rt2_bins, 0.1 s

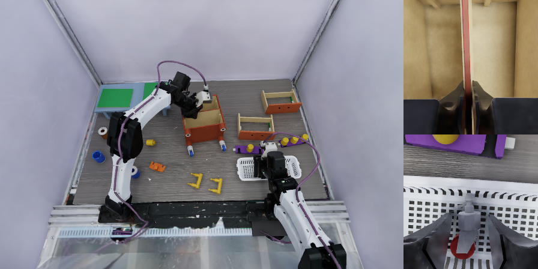R 193 -283 24, 71 7 -70, 10 -100 0, 41. L 421 7 112, 11 -62 -78, -99 -14 -3, 8. Camera -164 -24 929, 51 0 -86, -1 -100 -1

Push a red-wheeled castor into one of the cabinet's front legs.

0 128 128 128 128 128 128 255 128 128 128 128 128 128 255
